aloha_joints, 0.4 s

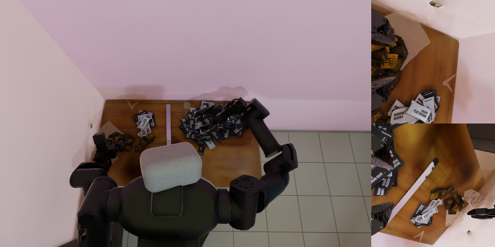R joints -37 -47 47 -82 -6 -32 72, 405 -113 170, -13 74 -66, 75 51 42, 57. L joints 35 10 27 -148 33 70 9, 315 353 117, 67 8 -74, 12 -99 0, 56. Camera 41 -44 1268, 31 0 -95, 1 -100 1
[0.604, 0.171, 0.466, -2.581, 0.583, 1.226, 0.149, 0.61, -0.647, -0.822, 0.815, -1.434, -0.104, -0.557, 1.258, 0.62]

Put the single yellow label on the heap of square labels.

[0.635, 0.179, 0.512, -2.627, 0.664, 1.246, 0.191, 0.62, -0.647, -0.822, 0.815, -1.434, -0.104, -0.557, 1.258, 0.62]
